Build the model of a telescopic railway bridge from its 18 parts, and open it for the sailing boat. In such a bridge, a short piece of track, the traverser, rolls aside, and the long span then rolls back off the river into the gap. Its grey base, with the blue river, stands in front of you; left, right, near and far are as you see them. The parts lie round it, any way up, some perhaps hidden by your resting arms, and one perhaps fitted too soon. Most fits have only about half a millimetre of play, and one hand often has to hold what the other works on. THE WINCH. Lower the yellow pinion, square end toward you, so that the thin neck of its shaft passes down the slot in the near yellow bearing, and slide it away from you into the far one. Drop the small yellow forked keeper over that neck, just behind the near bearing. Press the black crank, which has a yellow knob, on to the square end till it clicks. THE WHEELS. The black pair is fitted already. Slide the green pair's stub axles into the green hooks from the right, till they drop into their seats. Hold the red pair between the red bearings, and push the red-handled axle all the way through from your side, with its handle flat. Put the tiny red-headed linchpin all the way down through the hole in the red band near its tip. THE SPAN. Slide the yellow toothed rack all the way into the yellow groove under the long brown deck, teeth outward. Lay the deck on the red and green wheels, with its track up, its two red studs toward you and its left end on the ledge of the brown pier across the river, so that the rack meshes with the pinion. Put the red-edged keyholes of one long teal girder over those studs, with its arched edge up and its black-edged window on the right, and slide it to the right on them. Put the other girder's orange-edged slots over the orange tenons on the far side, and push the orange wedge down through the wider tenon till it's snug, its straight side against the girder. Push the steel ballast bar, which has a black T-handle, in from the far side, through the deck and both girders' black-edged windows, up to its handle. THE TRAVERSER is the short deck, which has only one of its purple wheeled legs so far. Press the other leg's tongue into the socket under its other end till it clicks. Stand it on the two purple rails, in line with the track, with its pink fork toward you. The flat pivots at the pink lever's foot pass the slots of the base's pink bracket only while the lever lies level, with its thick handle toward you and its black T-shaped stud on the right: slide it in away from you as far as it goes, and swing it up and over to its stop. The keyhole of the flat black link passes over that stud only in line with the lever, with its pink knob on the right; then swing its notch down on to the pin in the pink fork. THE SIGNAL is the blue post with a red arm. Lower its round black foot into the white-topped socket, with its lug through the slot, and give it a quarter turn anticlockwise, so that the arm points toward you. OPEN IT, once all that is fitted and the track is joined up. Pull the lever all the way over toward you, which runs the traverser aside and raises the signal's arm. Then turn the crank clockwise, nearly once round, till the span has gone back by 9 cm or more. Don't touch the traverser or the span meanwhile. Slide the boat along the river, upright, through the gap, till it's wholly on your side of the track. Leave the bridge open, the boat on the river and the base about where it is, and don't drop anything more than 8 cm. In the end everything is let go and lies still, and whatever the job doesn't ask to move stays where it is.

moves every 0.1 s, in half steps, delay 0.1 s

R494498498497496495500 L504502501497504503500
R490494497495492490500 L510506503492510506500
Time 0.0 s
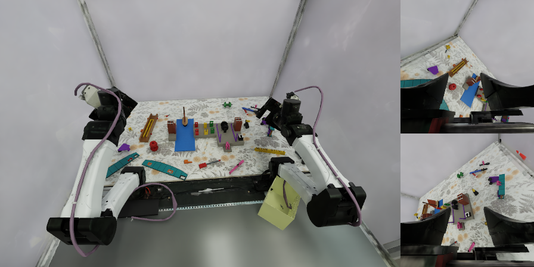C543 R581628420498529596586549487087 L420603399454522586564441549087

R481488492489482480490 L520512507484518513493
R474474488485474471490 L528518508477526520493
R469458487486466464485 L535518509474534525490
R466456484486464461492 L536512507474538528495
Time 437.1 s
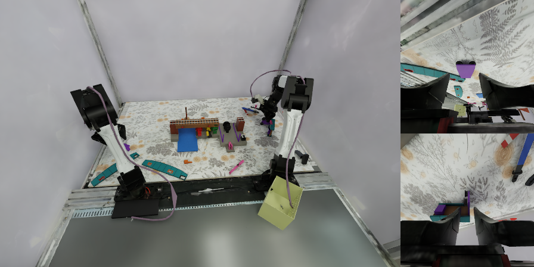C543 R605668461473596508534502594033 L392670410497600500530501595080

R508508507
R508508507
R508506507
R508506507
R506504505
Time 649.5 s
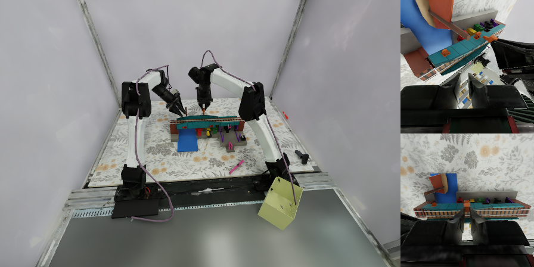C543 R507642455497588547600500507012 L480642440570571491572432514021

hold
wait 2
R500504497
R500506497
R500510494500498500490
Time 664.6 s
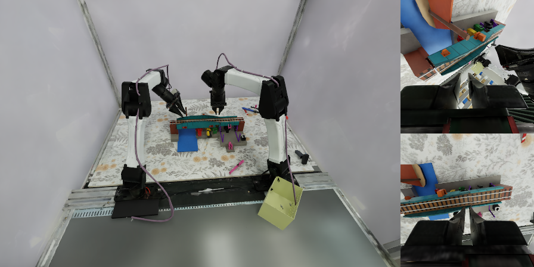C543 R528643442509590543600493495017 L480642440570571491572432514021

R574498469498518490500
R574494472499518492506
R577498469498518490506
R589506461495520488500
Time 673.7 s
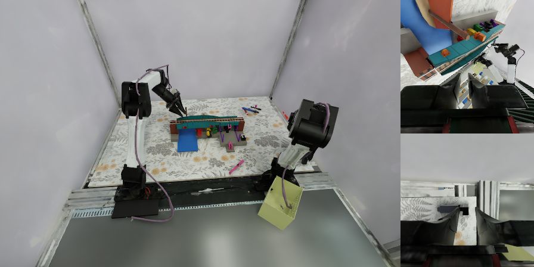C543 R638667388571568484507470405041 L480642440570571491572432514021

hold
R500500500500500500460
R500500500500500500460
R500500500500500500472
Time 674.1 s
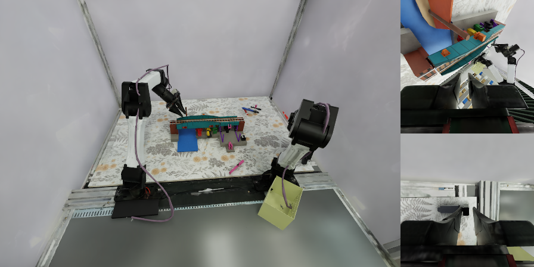C543 R638667388571568484508470405015 L480642440570571491572432514021

R500498500501502498486
R500498500501502498486
R500498500501502498486
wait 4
R497490500 L504500498506502500500
R496482502498500499490 L507500495510506498500
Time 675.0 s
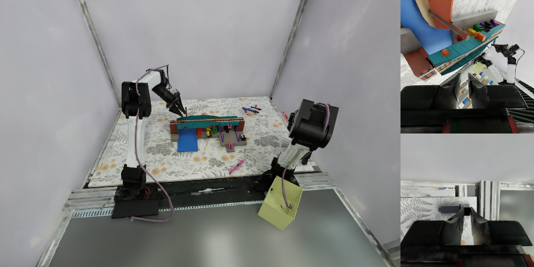C543 R638667388571568484507471405015 L480642440570571491572432514021

R488464505498498499490 L509498492521516494500
R481446513499494502490 L513496490533524489500
R472436536502482507490 L515494492543530487500
R466436558505472512490 L518494494550534485500
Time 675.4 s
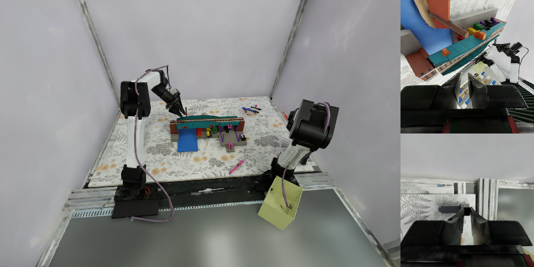C543 R635664388570569484510469406015 L480642439570571493571430506021

R455446574506464521490 L521492497554536483500
R445458579502456528490 L525494498555538482500
R458470559500466524490 L521496500543530484500
R455476559499464526490 L521496503543530484500
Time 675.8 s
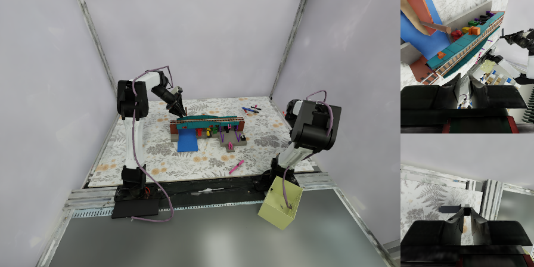C543 R629657399565576498527474407015 L481641437573569498567428481021

R449476562498460527490 L521498503546530484500
R456476557499466523490 L518498500536526486500
R451470569503462524490 L521496500540528487500
R447470571503460527490 L523494501544530485500
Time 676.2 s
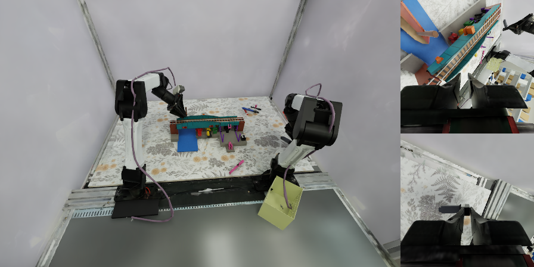C543 R624656406557582506542477412015 L482642437575566500562430465021

R455474559502464523490 L521498500537526487500
R449472569505460525490 L523496498540528487500
R444472571505456525490 L523494501544530485500
R451472560505462522490 L521498500537526487500
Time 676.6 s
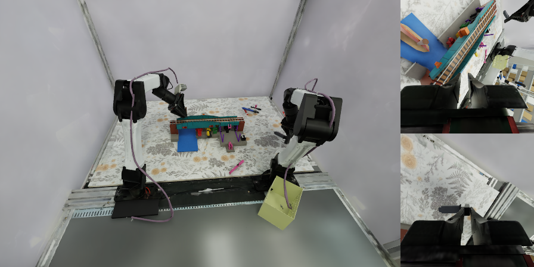C543 R618653414547587514557482419015 L483642437577564502556435449021

R444468571506458524490 L523498498540528487500
R440468573506456524490 L524498500546530487500
R448470564506460521490 L523498498539526489500
R443470570507456522490 L523496498542528488500
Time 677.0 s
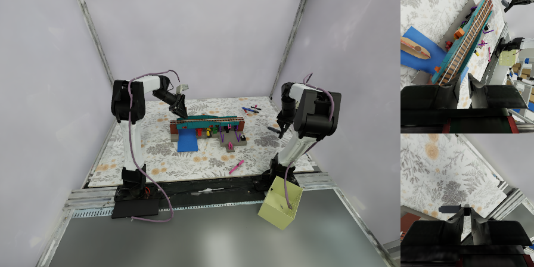C543 R612651423535591521570490430015 L485643435579562504548442434021

R437468570507452522490 L524496502546530487500
R447470562507458519490 L521500500539526489500
R439468571510454519490 L523502498542528488500
R435468573510450519490 L525500498546530489500
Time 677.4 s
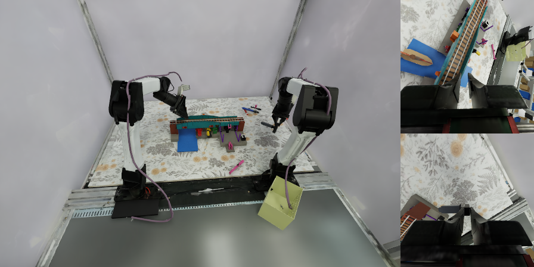C543 R606649430524593527581496442015 L486643435580559505541452422021

R444468562510458516490 L523498498539526489500
R437468570511454518490 L524498497543528490500
R433468569513450519490 L524498500547530488500
R444468560513458516490 L521502497539524491500
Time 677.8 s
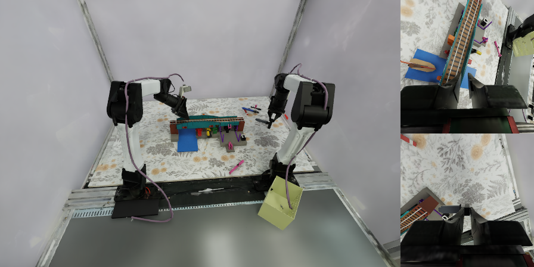C543 R600647438513594531590502456015 L487644434582557507532465412021

R436468566513452516490 L524500497540526490500
R430468569514448517490 L525500498543528490500
R420464581516440519490 L525502495546530489500
R411466585516434519490 L525504495548530491500
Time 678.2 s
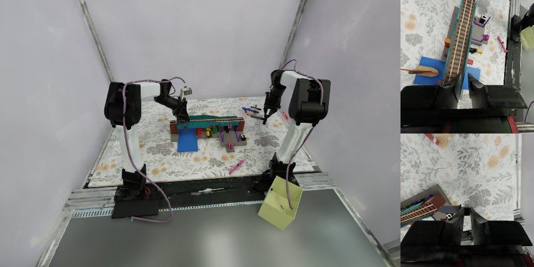C543 R593646447502594535596508474015 L489645433583555507522478405021

R408468579517432517490 L530504499546528492500
R406468575517432517490 L530504502543526492500
R406470570517432517490 L533506505533520492500
R406470567518432516490 L534508506524514494500
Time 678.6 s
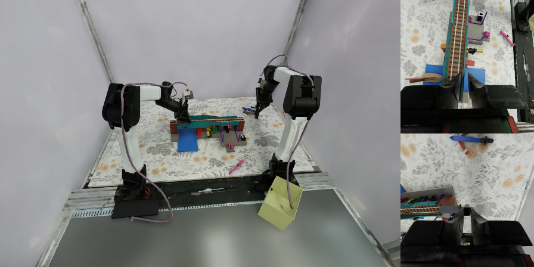C543 R583645458488592537599513501015 L491646432584553508513494401021

R403472561518432516490 L527506505516510493500
R401474557518432516490 L523502504512508495500
R399476553518430516490 L513502503510506495500
R399478550518430516490 L511504499507506495500
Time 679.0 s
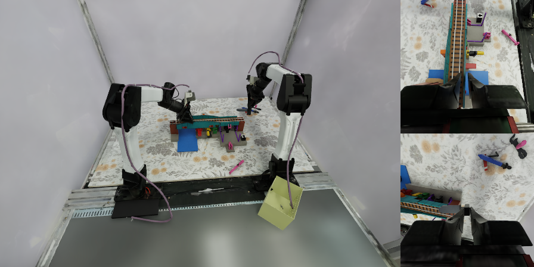C543 R572645467475590536595515528015 L494646433585552508510499401021

R400480543518430516490 L508504499505506497500
R398480539518430516490 L510504498505506497500
R397482531517432517490 L508504497503506497500
R396482526517432517490 L507502498
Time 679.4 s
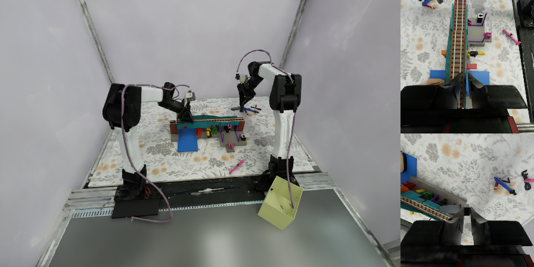C543 R561646474463587532583515553015 L494647433586551509510501400021

R397486519517432517490 L505502497
R398486515517430517490 L504502498
R397488506517430520490 L503504500
R397488504517430520490 L503504500
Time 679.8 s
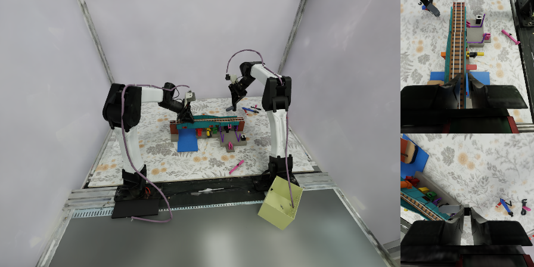C543 R550648478453585525565514575015 L495646433586550507508502400021

R399490495516430521490 L500506500
R399490492517432523490 L499506502
R401492483516432524490 L499506502
R402492476516432524490 L499506502
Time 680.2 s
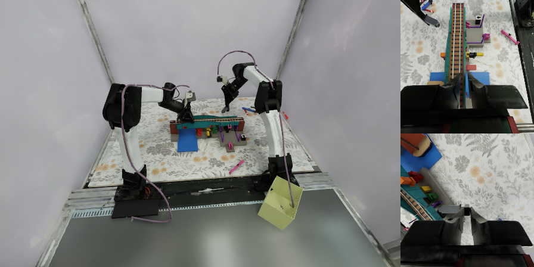C543 R539652479445582516542511590015 L495646433586550507508501400021

R420484479513446522490 L499504502
R426482476512450523490
R431480473510454522490
R436480474510456522490
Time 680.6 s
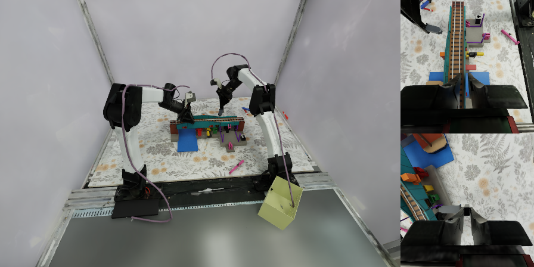C543 R532654478440580508522507597015 L495647433586550507508501400021

R437482475509460523490
R440482472507462522490
R444480473506466524490
R447476476507470522490
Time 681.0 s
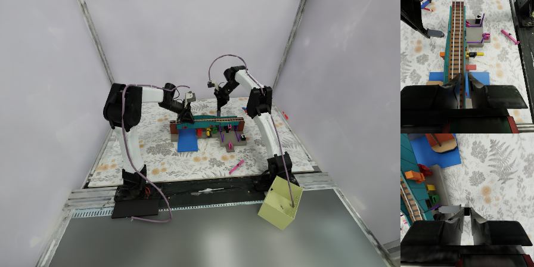C543 R528656477437578502509504600015 L495647433586550507508501400021

R448476474505472522490
R450476473505472522490
R451478471505474522490
R454478474503478521490
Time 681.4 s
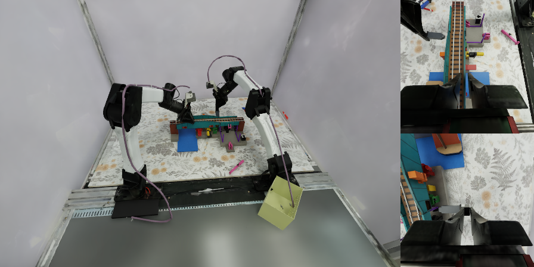C543 R525656476436576499500501600015 L495647433586550507508501400021

R460476476500482518490
R462452486507486519490
R464448490509488521490
R466464484503488518490
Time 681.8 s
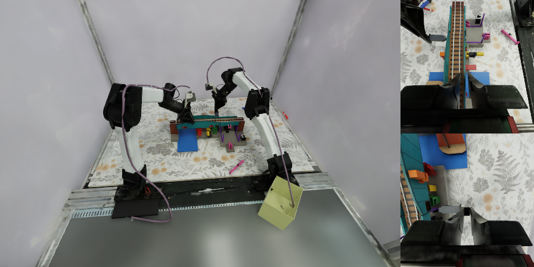C543 R524658475436576497498502600015 L495647433586550507508501400021

R467462483502490520490
R468450488504490520490
R472454489504492517490
R481458494505496512490
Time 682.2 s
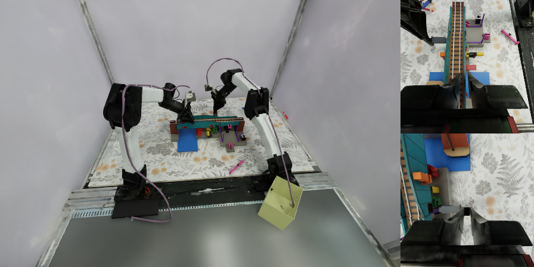C543 R521656474432573495494501600015 L495647433586550507508501400021

R491474495502498507490
R498488496
R503500497
R504506498
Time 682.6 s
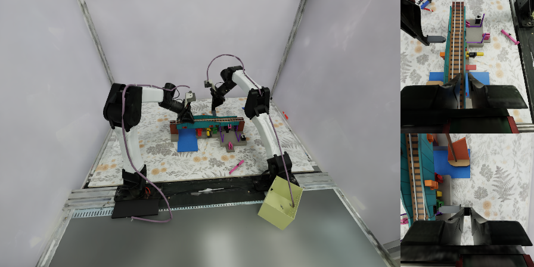C543 R520652474429570495492499600015 L495647433586550507508501400021

R504506501
R504506501
R504506501
R503506503
R503504503
R503504503
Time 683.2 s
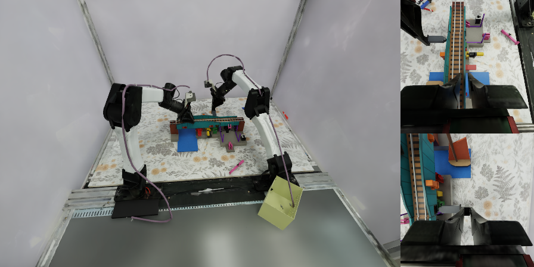C543 R520652473429571495492500600015 L495647433586550507508501400021

R503504503
R503504503
R503504503
R503504503
R503504503
R503504503
R503506500 L506504502
R504506498 L510508503
R504510495498500499490 L515510505
R503502497 L519514506
R502490504 L515512507
R502486504 L515512510
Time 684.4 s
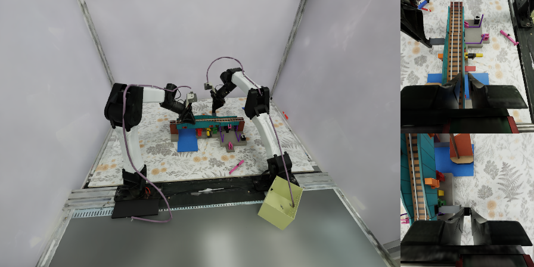C543 R520656472430571492492504600015 L497648432587550505506500400021

R503488500504500501490 L512512510
R502488501 L512516510
R502488504 L512518510
R502488504 L508516509503496503500
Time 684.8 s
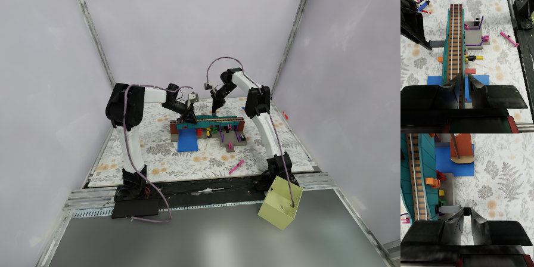C543 R520655471430571492492504600015 L499648433587549505506500400021

R502488504 L503514508503494503500
R502488504 L499512507503494503500
R502488504 L498512506
R500490503 L497512503
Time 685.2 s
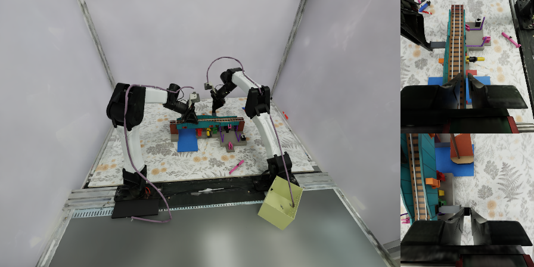C543 R520655471430571492492503600015 L500648434587549506507501400021

R502494501 L497514500
L496512499
R500506500 L497510497
R500506500
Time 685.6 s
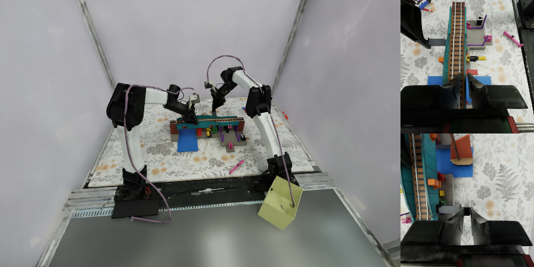C543 R520653472430571493492502600015 L499650434586550508508501400021

R500506500
hold
hold
hold
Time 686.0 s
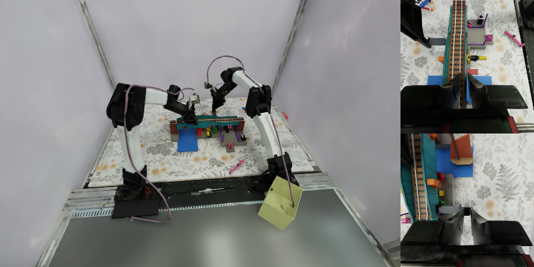C543 R520654472430571493492502600015 L499650434586550508509501400021

L503498497
L505500494
L505500497
L504498498
L502494501
L500494503
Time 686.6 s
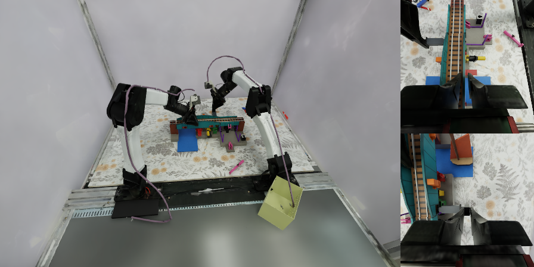C543 R520654472430571493492502600015 L500651433586550507508500400021

L500494503
L499494502
L499494502
L499494502
L500494503
L499494502
L502494501
L500496500
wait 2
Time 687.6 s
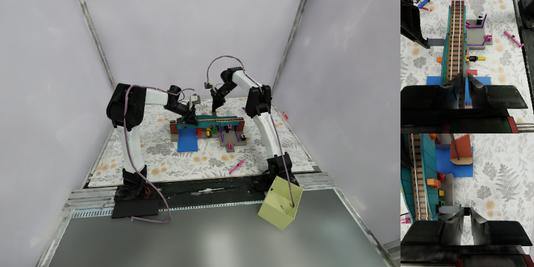C543 R520654472430571493492502600015 L500650433586550508508501400021

hold
hold
hold
L500502500498500499479
L500502500498500499479
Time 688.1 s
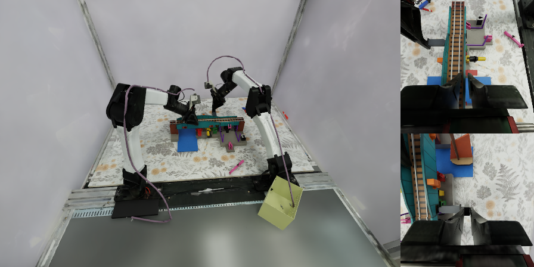C543 R520654472430571493492502600015 L500650433586550508509501400013

L500502500500502500487
hold
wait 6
R498500496
R499500492502498501490
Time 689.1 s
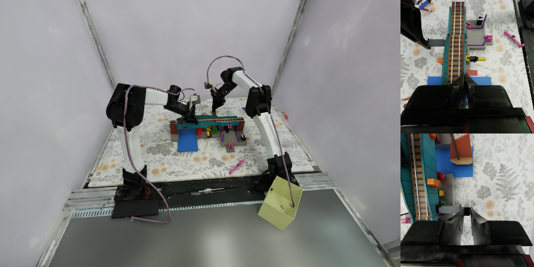C543 R520654471430571493492502600015 L500650433586550508508502400005

R499498492
R500484497505500504490
R497476500506500502490
R498478499
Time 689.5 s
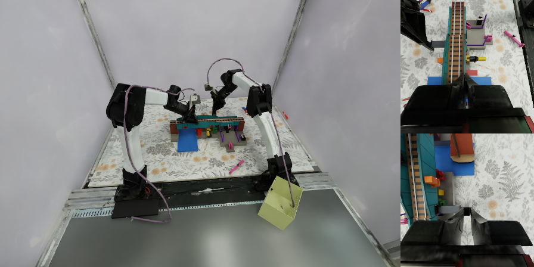C543 R521657471430571492492503600015 L500650433586550508508502400005

R498478499
R498478499
R498478499
R498480499
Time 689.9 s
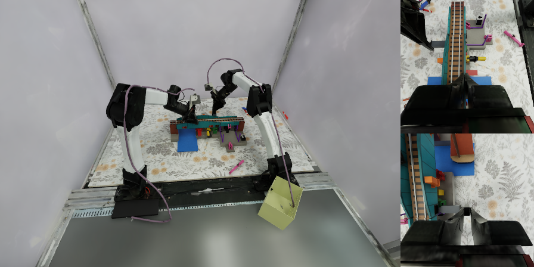C543 R521656471430571492492503600015 L500650433586550508508502400005

R498482499
R498488499
R498494499
hold
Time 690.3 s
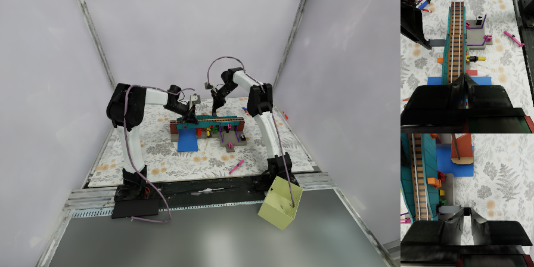C543 R521654471430571494492501600015 L500650433586550508508502400005

R497500495
R495500490
R497500492
R495500493
R494502500
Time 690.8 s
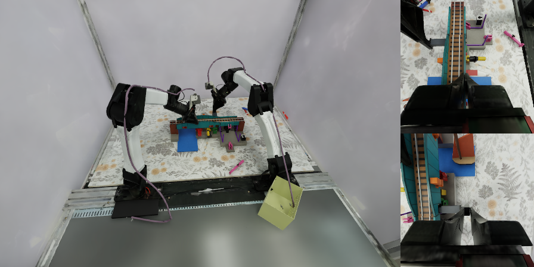C543 R521653470430571493492502600015 L500650433586550508508502400005

R493506499
R493506499
R493506499
R494502500
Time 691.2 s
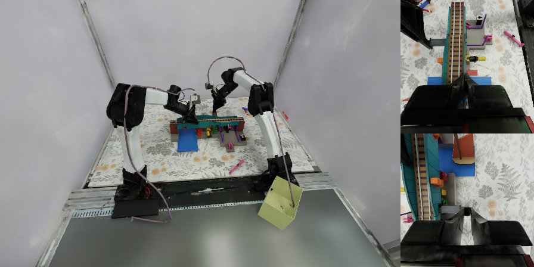C543 R521654470430571493492502600015 L500650433586550508508502400005

R494502500
hold
hold
hold
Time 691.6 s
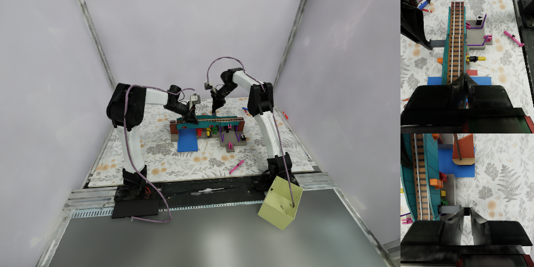C543 R520654470430571493492501600015 L500650433586550508508502400005

R504498495500498500490
R505498491
R504498493
R501498496
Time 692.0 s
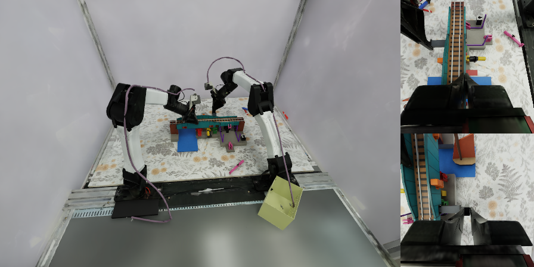C543 R520654469430571493492502600015 L500650433586550508508502400005

hold
hold
R501500496
R502502491502496501490
R501500493
